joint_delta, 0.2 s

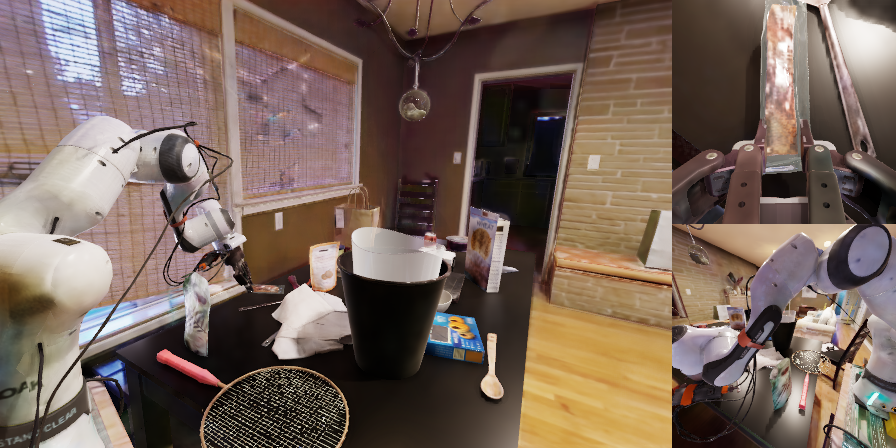R joints 37 47 3 -88 -38 133 108, 597 400 47, 31 -27 -91, -65 -76 0, 26. Camera 0 -607 532, 70 68 -21, 70 -72 1

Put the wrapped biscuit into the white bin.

R499475504471513499487474
